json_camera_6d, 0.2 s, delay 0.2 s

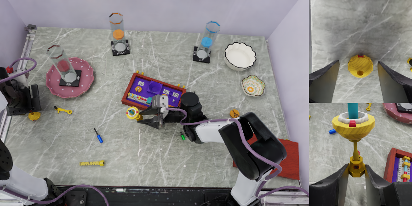R -50 54 816, -100 0 8, 2 -95 32, 26. L -480 27 864, -13 5 99, 98 -17 14, 64. Camera 851, 5 -40 -92
{"right": {"position": [-0.050, 0.054, 0.816], "rotation": [-0.074, -0.322, -0.944, 0.020, -0.947, 0.321], "gripper": 0.026}, "left": {"position": [-0.480, 0.027, 0.864], "rotation": [-0.173, -0.985, 0.022, 0.976, -0.168, 0.138], "gripper": 0.064}}

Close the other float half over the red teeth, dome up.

{"right": {"position": [-0.050, 0.054, 0.816], "rotation": [-0.075, -0.323, -0.944, 0.021, -0.946, 0.322], "gripper": 0.011}, "left": {"position": [-0.473, 0.037, 0.868], "rotation": [-0.164, -0.985, 0.047, 0.980, -0.157, 0.122], "gripper": 0.063}}
